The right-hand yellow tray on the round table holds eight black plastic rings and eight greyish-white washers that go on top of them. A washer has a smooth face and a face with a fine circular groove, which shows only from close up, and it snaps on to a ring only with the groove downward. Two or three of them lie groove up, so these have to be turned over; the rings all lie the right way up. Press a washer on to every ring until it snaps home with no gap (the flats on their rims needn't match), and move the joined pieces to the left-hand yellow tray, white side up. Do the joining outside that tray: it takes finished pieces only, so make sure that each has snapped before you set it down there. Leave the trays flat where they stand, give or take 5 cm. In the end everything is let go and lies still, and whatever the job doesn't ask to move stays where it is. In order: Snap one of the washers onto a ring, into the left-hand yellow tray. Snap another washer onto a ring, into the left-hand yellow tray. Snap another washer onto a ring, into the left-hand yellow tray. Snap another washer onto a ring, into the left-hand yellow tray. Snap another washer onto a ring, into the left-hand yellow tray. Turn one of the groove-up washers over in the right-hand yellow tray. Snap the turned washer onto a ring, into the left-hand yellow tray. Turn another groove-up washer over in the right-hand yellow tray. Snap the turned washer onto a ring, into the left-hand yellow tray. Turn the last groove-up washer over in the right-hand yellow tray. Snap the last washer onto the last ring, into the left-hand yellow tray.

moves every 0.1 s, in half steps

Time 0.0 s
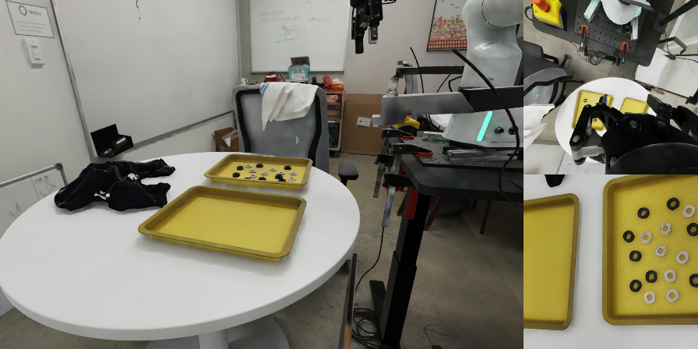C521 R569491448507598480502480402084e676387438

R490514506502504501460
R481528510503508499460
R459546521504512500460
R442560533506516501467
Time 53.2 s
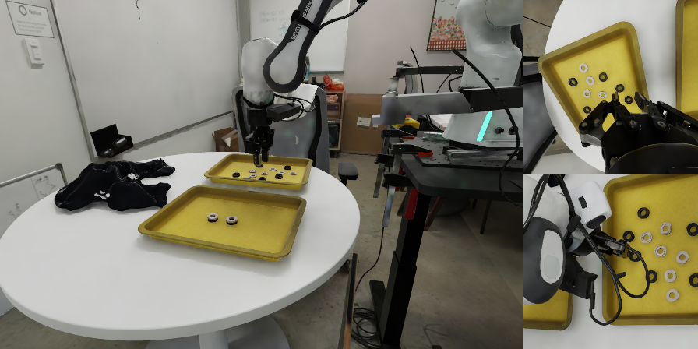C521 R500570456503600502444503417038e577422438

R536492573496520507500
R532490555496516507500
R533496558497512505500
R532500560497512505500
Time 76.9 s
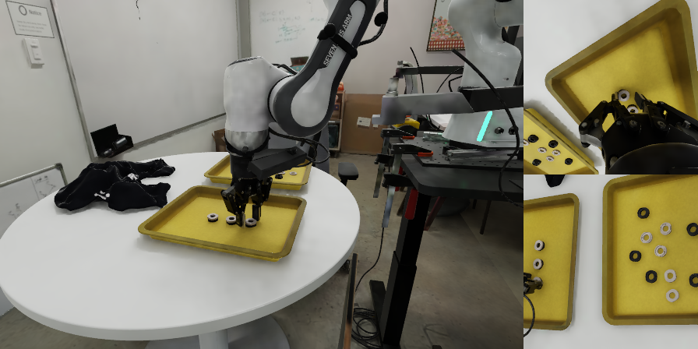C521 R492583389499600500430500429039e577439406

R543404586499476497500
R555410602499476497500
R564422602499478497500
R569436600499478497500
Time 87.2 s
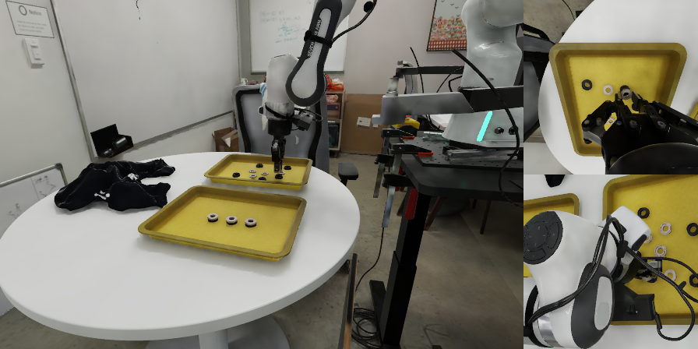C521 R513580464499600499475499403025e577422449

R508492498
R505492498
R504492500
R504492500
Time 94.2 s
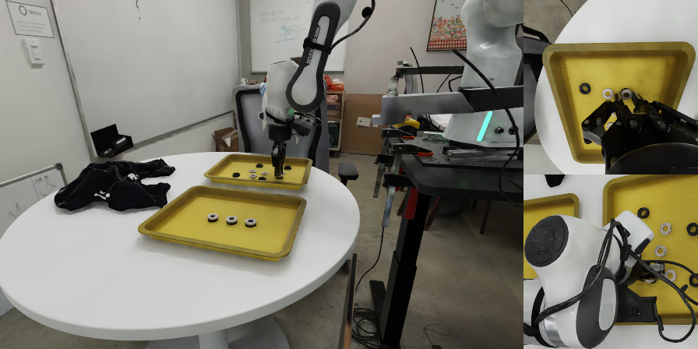C521 R513583464499600500474500403025e576425448

R495452488
R493434478
R492434464
R496440457
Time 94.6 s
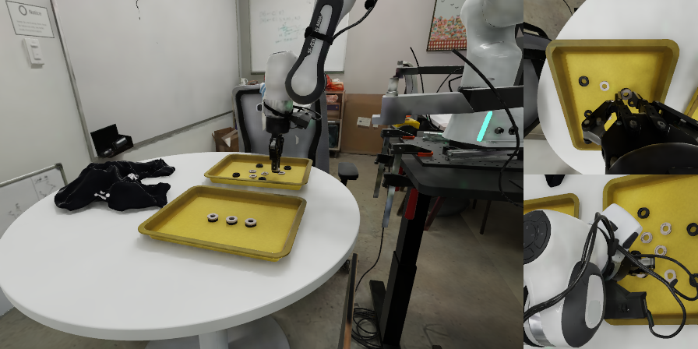C521 R510576461497600500475499403025e578421447

R502458467499502493490
R509476482499504493490
R513488498502504492490
R514494503502506492490
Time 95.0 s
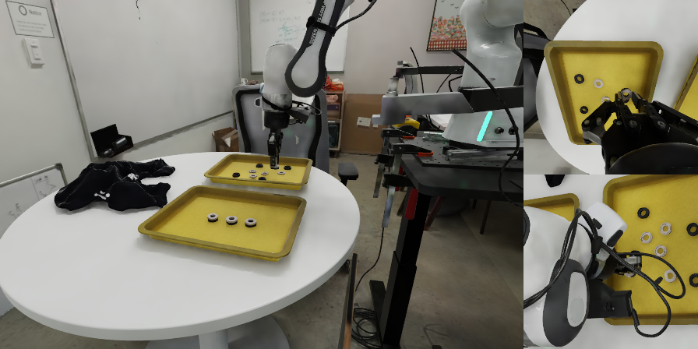C521 R510573458497600499476498403025e579418445

R512496502501504494490
R509494500501504494490
R507494499501504494490
R503494499
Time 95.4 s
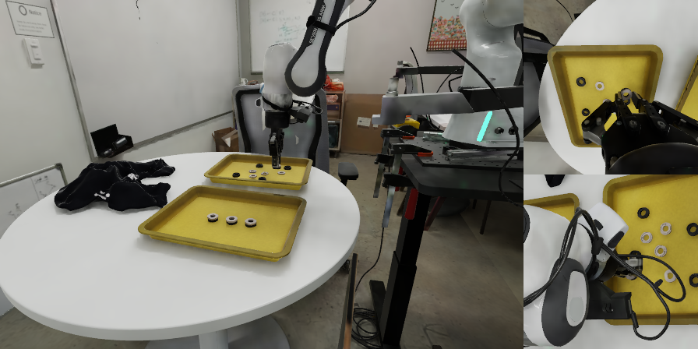C521 R511573458499600499474499403025e580418444

R500496500
hold
hold
R498502504
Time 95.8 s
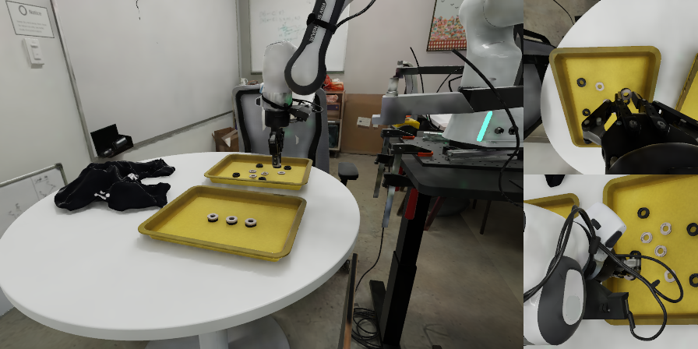C521 R511572458500600500473500404025e580417443

R496504503
R497504501
R497504501
R497502501
R497504501
R497502501
R497504501
R497504501
R497504501
R497504501
R499504502
R500504500
hold
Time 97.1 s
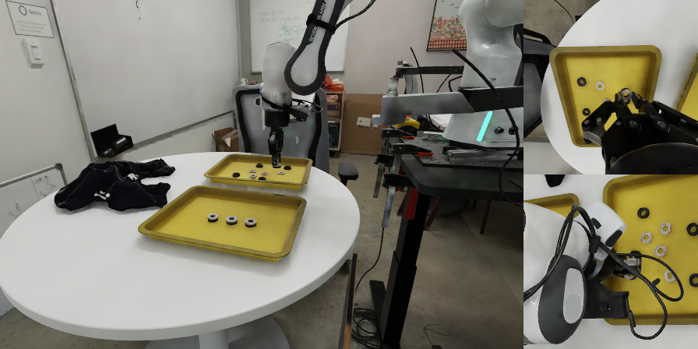C521 R511572458500600500474500404025e580417443

hold
hold
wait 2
R490488493
R485476485
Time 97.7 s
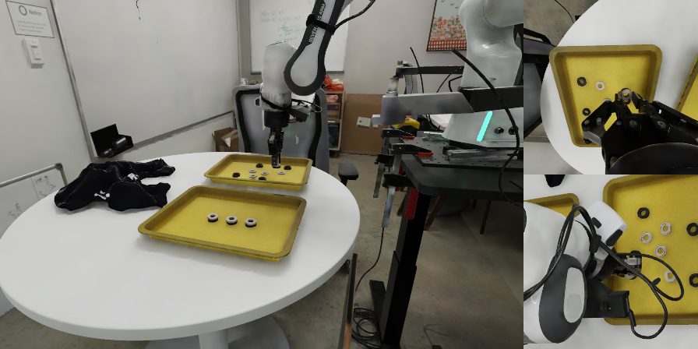C521 R510572458500600500474500404025e580418443

R466468466
R451462447
R450464444
R445470437
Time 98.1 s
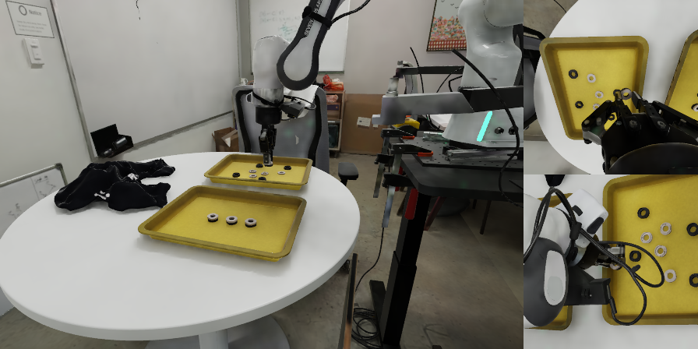C521 R503568452500600499473499404025e579418441

R441478437
R441486441
R434496440
R431504438
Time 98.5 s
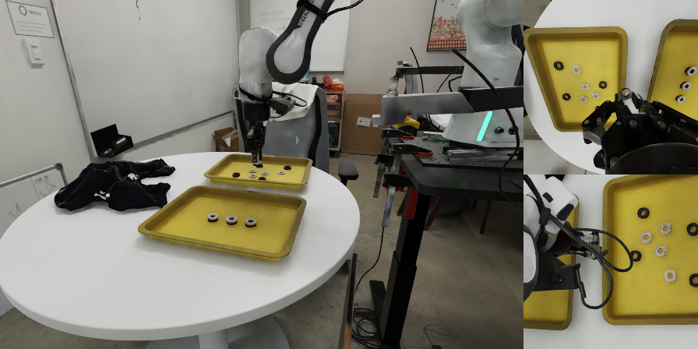C521 R495565442500600498473498404025e578419437

R432510441
R428514439
R425518440
R427520441
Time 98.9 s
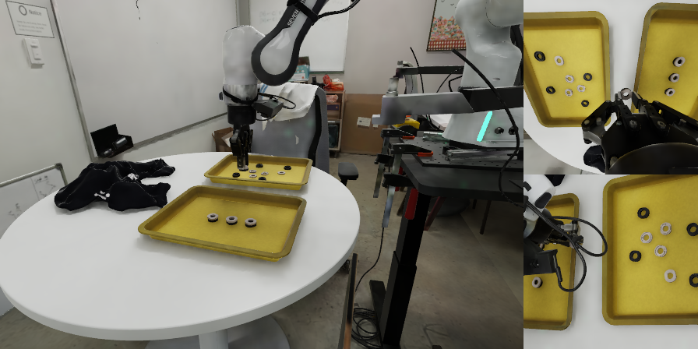C521 R485566432500600498473498404025e575426433

R427526441
R425530440
R427534441
R427542441
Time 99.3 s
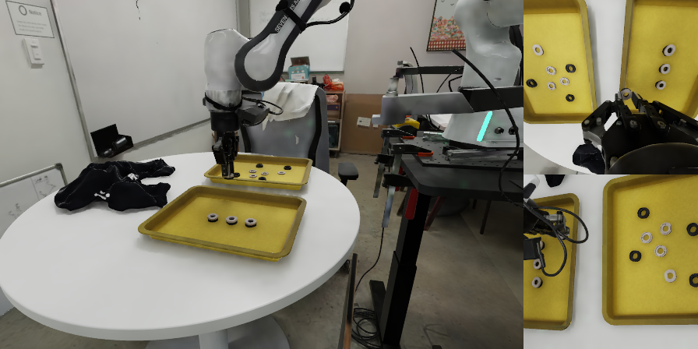C521 R475569424500600498473498404025e571435429

R431550443
R435552447
R449544459
R460544469
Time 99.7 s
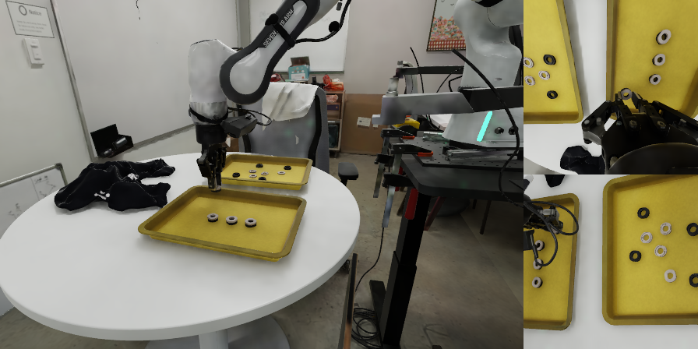C521 R468575417500600499473499404025e568447427

R468540476
R473538479
R479534480
R484530480
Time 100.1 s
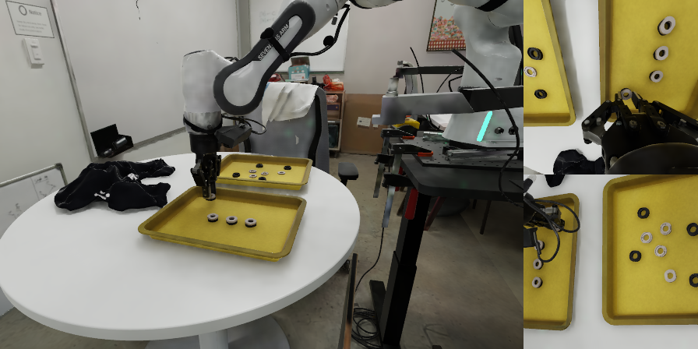C521 R464580415500600499473499404025e567455426

R487522482
R491520484
R492520485
R496520486
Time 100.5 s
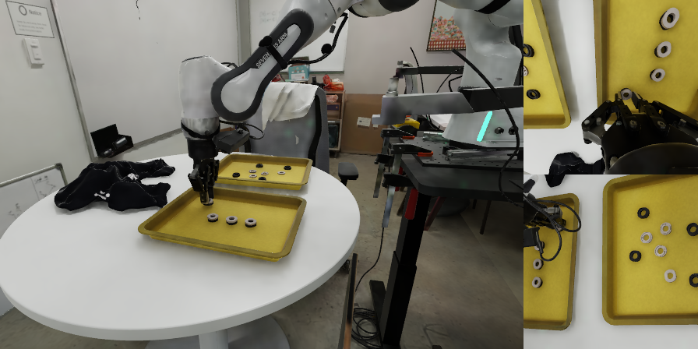C521 R463583415500600499473499404025e567459426

R498522487
R499516488
R499510488
R501510489
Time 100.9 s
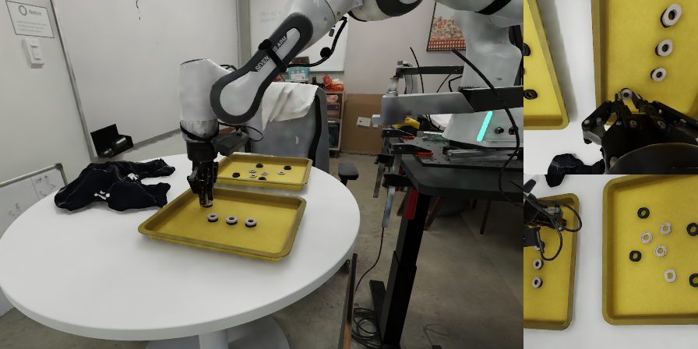C521 R462584414500600499473499404025e566461426

R501510489
R503510490
R503510490
R503510490
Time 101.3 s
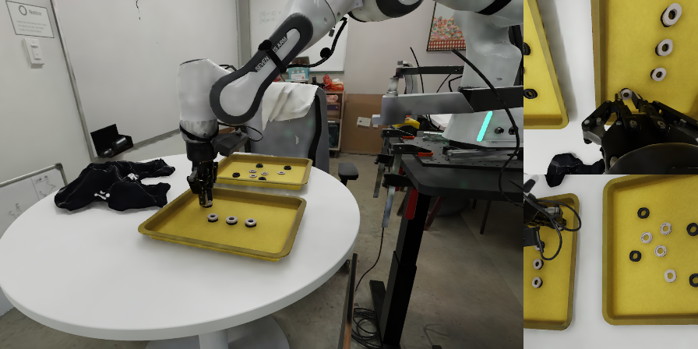C521 R462584414500600499473499404025e567462426

R503510490
R505510491
R505510491
R505510491
R505508491500498500514
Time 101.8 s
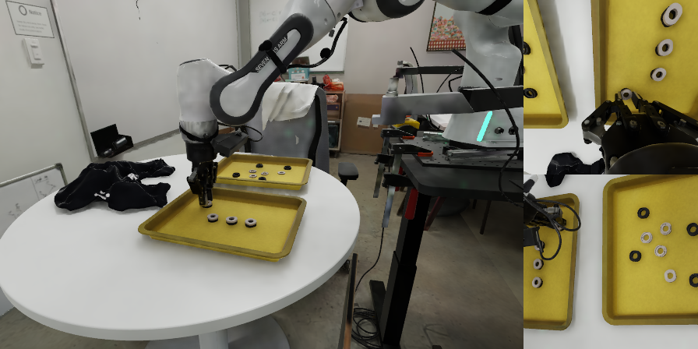C521 R462584414500600500473500404025e567462425

R505506491500498500513
R505506491500498500513
R502502492500498500506
R502478496
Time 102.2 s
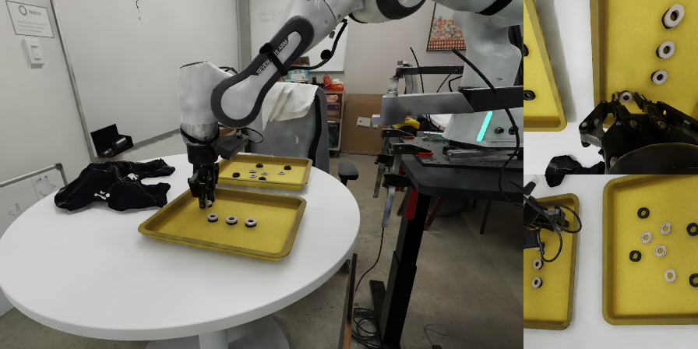C521 R463585414501600500474500404038e567462425

R502456501499496502500
R522430523499492502500
R545406544500488500500
R566408563500486500500
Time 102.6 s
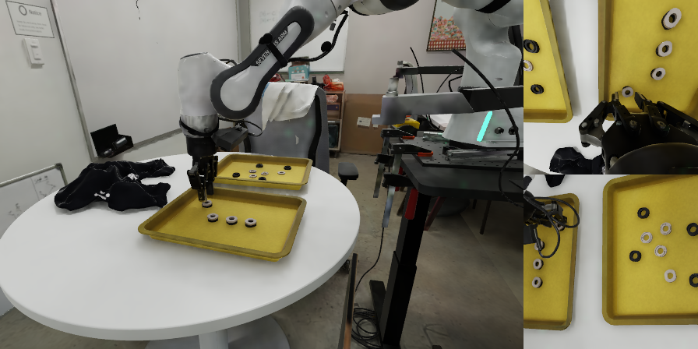C521 R463579417500600501476501403038e567456426

R584416572498488499500
R596430571498488499500
R603444571498488499500
R604454569498486499500
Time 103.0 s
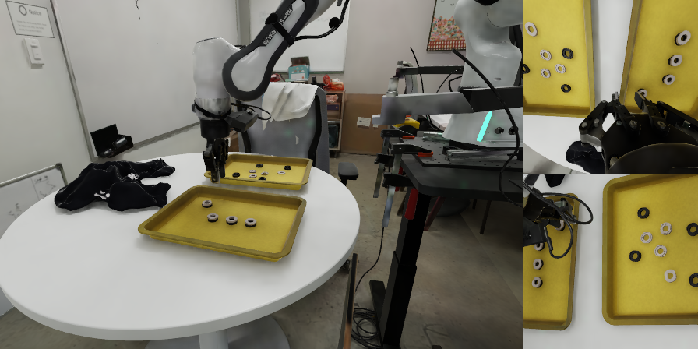C521 R471572428501600501479501402038e569441430

R605458567497486501500
R602462568497486501500
R600464567496488503500
R597466565496488503500
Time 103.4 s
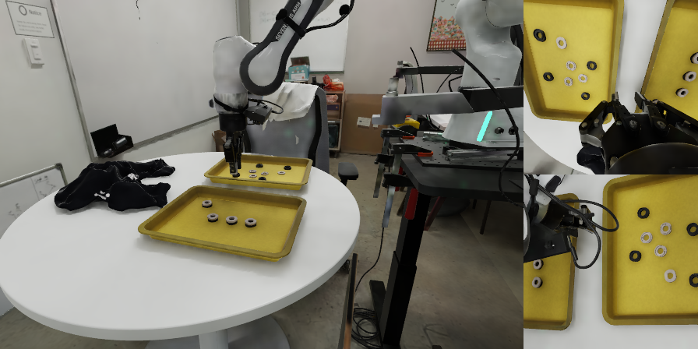C521 R482570440501600501483502401038e572432434

R595470564496488503500
R594474561496486503500
R592476561496486503500
R591480560495486504500
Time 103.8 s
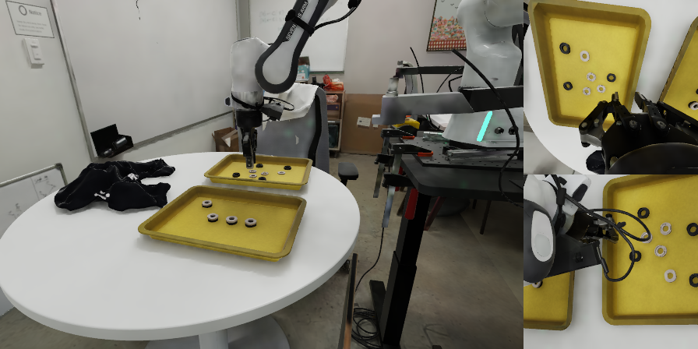C521 R493570451502600501487502401038e575425440

R588484560497486505500
R586486559497488505500
R584492559497488505500
R581496557497488505500
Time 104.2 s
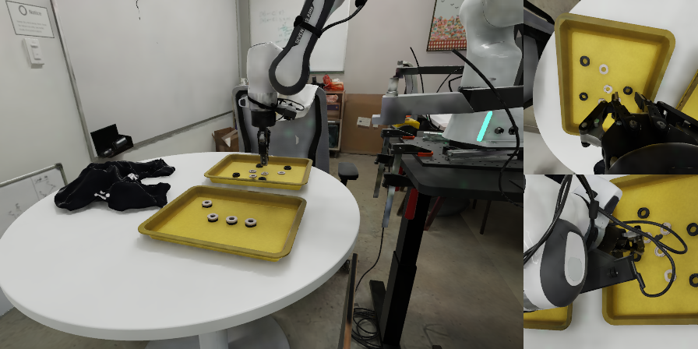C521 R503573462503600501490502400038e577422445

R575498551497490505500
R559492534497490505500
R548494525497492505500
R539496516497494505500
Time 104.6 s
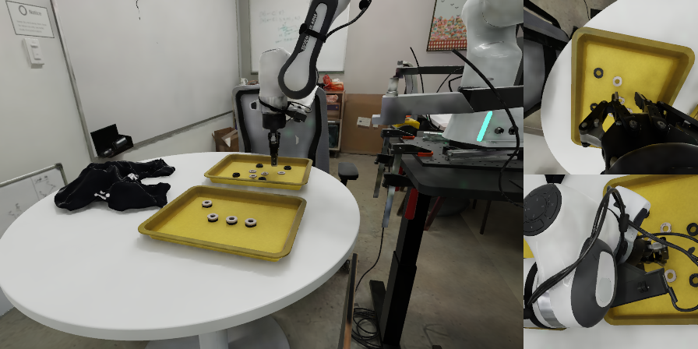C521 R511576470503600501492501400038e578421450

R535498514497494505500
R531498514499494506500
R526498511499494506500
R520498509499494506500
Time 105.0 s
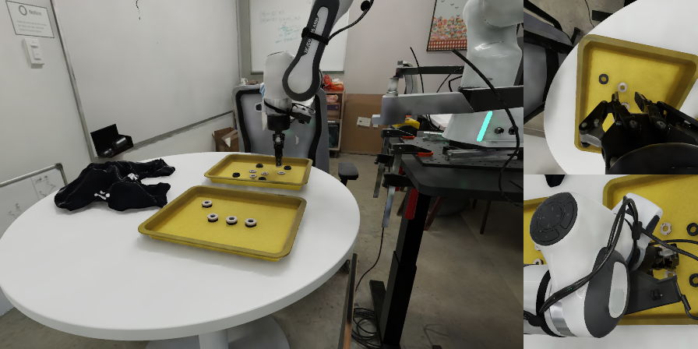C521 R515577473503600501493501400038e578421452

R516500504499496506500
R512504502499496506500
R509508500499496506500
R509512500499494506500
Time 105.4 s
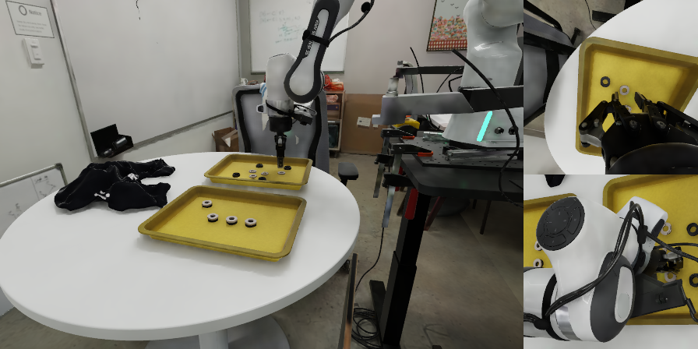C521 R516579474503600501493501400038e578422453

R507508499499494506500
R505502498499496506500
R503496499499496506500
R501494498499496506500
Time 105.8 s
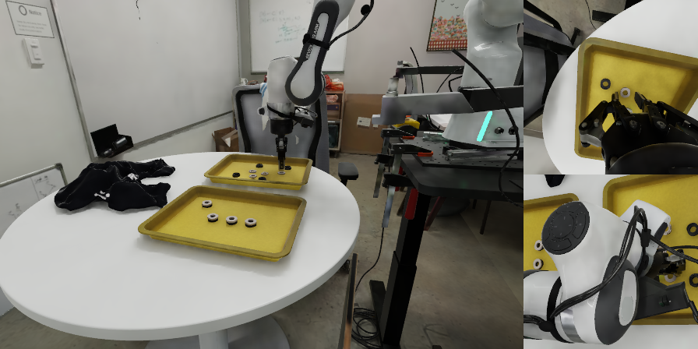C521 R517581474503600501493501400038e578423454

R501492498499496506500
R501492498499496506500
R504492497498496504500
R506494497
